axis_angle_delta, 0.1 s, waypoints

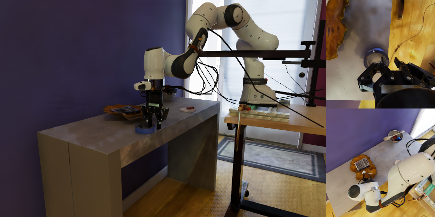R 325 629 28, 0 -1 -100, -100 7 0, 43. Camera -186 1512 336, 46 -86 -22, -88 -47 1

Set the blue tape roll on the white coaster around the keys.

position: 0.2 0.3 -0.2; rotation: -0.23 -0.16 -0.96 0.1; gripper: 4.4
